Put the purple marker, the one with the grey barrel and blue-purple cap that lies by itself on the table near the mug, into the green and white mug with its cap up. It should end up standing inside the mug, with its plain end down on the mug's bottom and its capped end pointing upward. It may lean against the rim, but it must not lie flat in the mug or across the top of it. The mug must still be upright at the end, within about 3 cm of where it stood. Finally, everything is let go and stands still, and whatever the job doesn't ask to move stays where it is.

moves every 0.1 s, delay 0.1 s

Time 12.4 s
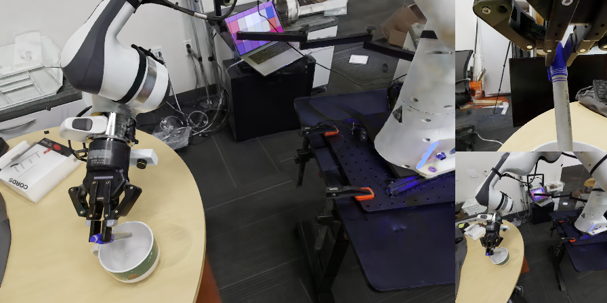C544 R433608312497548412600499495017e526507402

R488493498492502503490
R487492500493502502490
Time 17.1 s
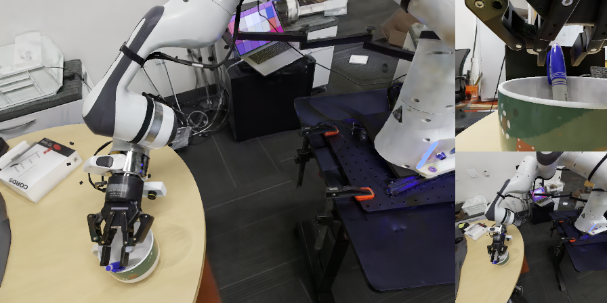C544 R431631312494542409600501494041e519527402

R501498500500500500505
hold
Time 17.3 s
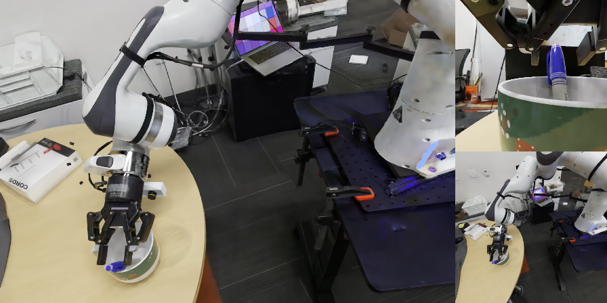C544 R431631312494542409600501494051e519527402

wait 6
R501489506
R501480513
R502464521
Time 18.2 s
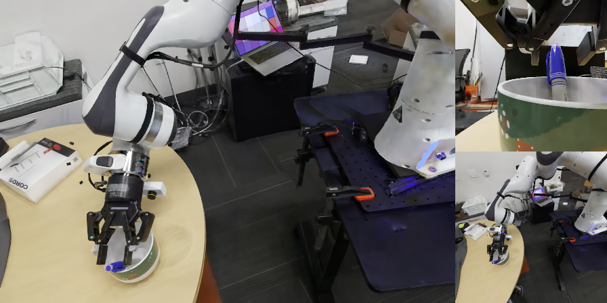C544 R430630312494542409600501494051e519527402

R506451528
R510442531
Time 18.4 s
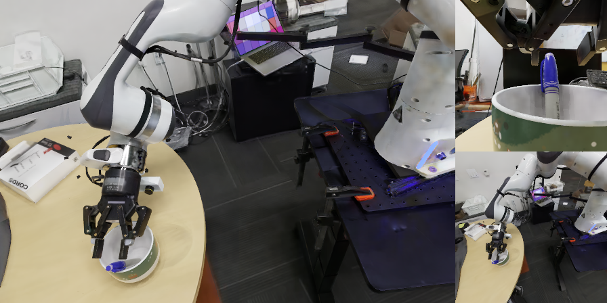C544 R429626314493541409600501493051e520525404

R513439531
R515446526
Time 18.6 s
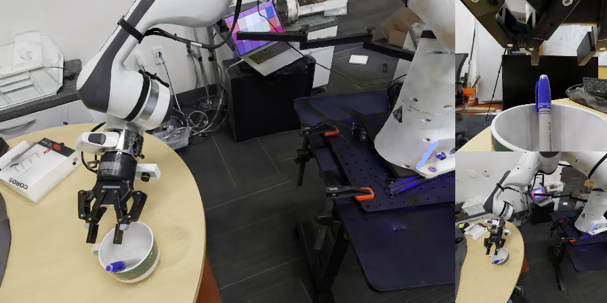C544 R428618319492541409600502492051e523519406

R516454520
R515471511
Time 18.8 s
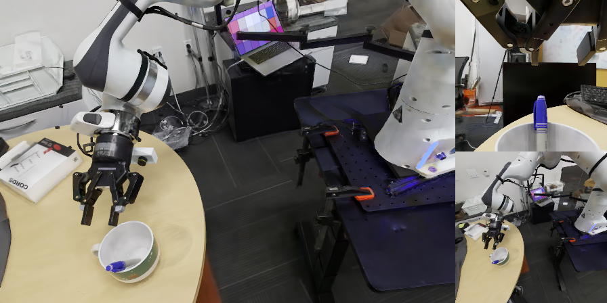C544 R428610323492541409600502492051e526514408

R514484505
R512493501
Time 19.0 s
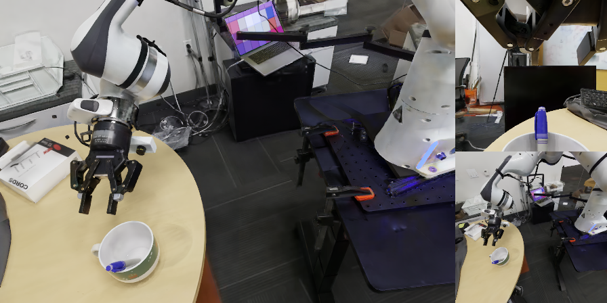C544 R429606325493542409600502493051e528510408

R510497499
R509498500
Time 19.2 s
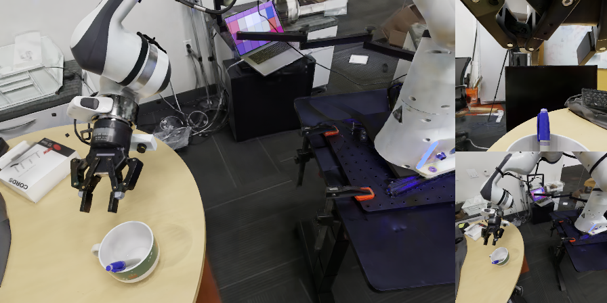C544 R430605325493542410600502493051e528509408

R507497501
R506496501
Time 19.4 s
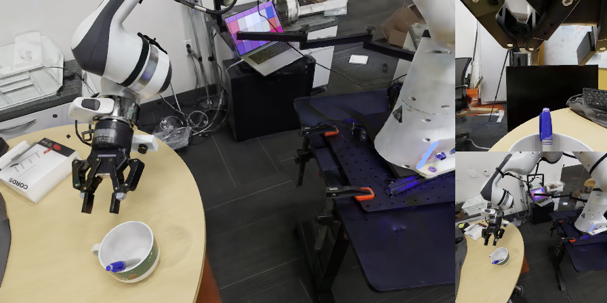C544 R430605325494542410600501494051e528509408

R504495501
R502496500
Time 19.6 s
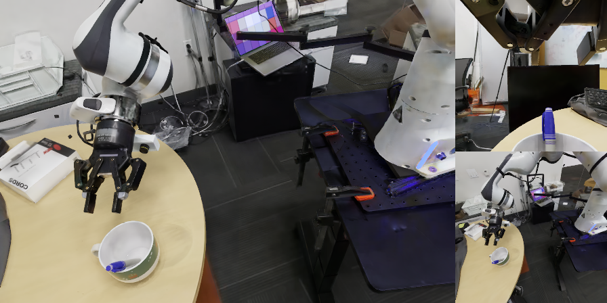C544 R431605325494542409600501494051e529508408

R500497499
R499498499
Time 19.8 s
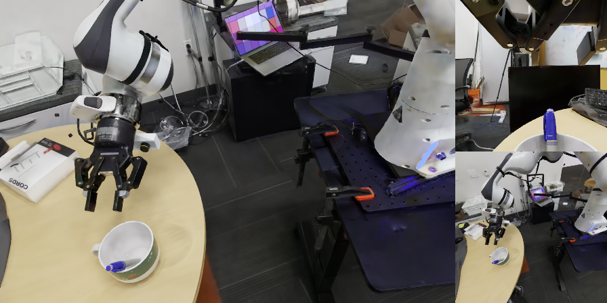C544 R432605326495542409600501494051e529508408

R499499499
hold
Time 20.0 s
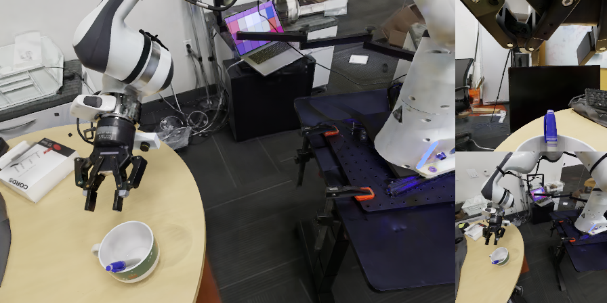C544 R432604325494542409600500494051e529507408

hold
hold
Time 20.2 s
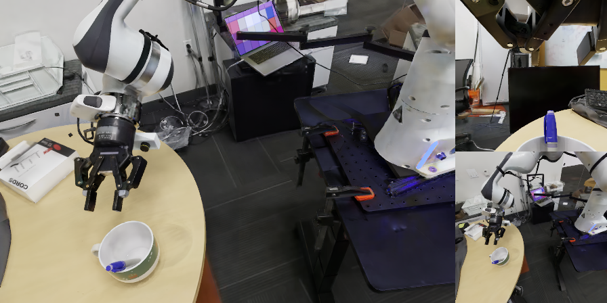C544 R432604325494542409600500494051e529507408

hold
hold
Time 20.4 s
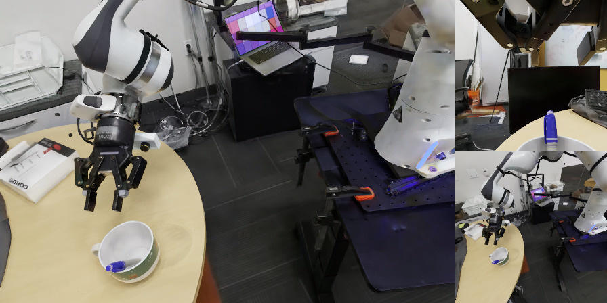C544 R432604325494542409600500494051e529507408

hold
hold
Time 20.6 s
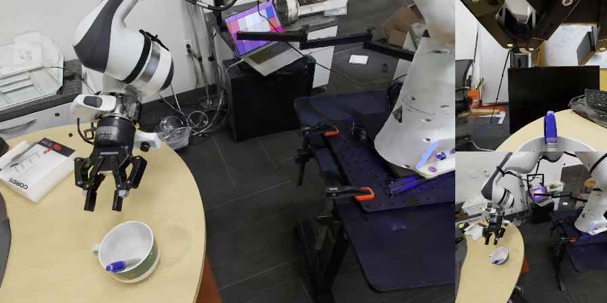C544 R432604325494542409600500494051e529507408

hold
hold
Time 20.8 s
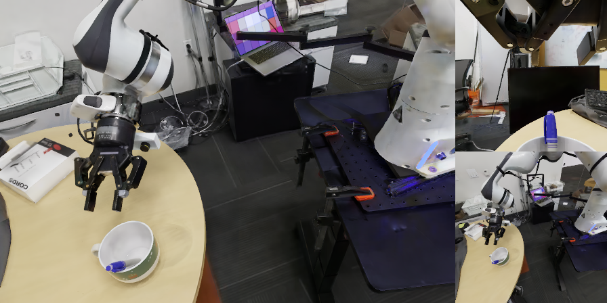C544 R432604325494542409600500494051e529507408

hold
hold
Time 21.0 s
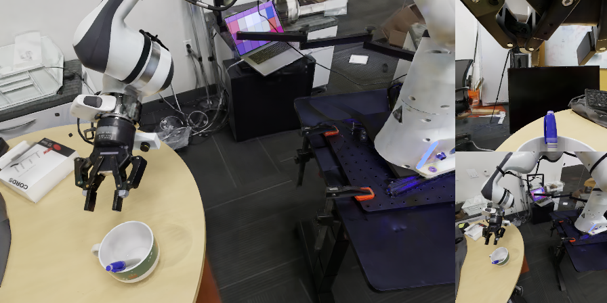C544 R432604325494542409600500494051e529507408

hold
hold
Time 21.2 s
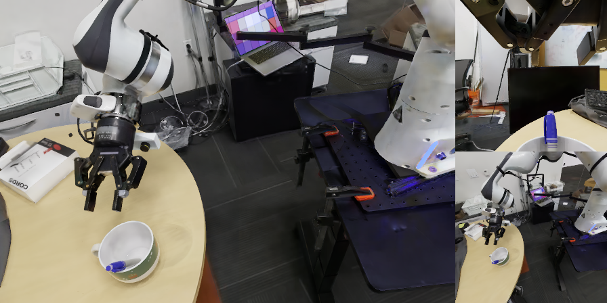C544 R432604325494542409600500494051e529507408

hold
hold
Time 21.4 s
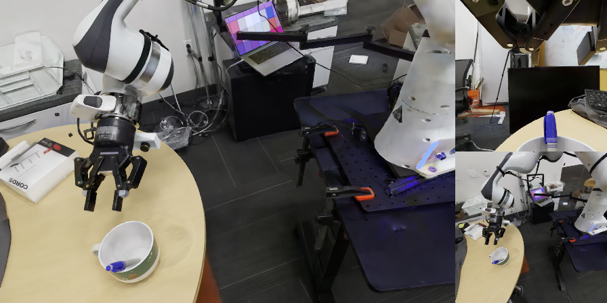C544 R432604325494542409600500494051e529507408

done
